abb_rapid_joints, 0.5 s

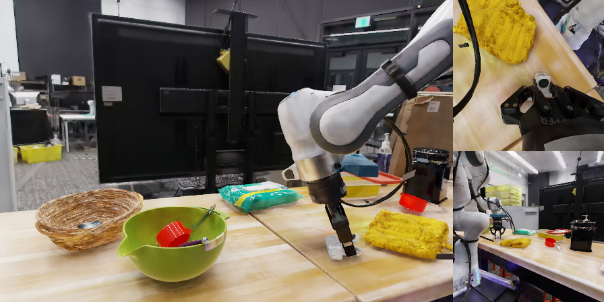R joints 26 -20 -9 -151 -14 109 -19, 295 42 13, -30 -28 -91, -68 73 0, 32. Camera -31 618 318, 79 -58 -17, -59 -81 3
MoveAbsJ [25.6,-20.0,-9.3,-151.4,-13.5,109.3,-18.8], vmax, fine, tool0;
g_MoveTo 32.3;

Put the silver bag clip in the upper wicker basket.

MoveAbsJ [24.9,-22.7,-8.0,-140.6,-8.7,94.9,-12.4], vmax, fine, tool0;
g_MoveTo 0.1;
